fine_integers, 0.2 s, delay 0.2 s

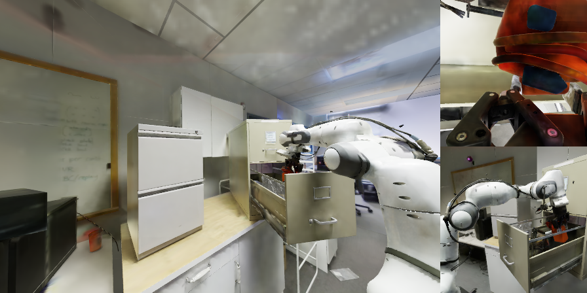R 504 -453 360, 18 -15 -97, 90 -36 23, 58. Camera 46 496 545, 82 -58 2, -58 -82 -3
50409,-45346,35996,24160,16172,1010,5755

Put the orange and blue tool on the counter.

46231,-39986,46768,23265,16111,2778,1871
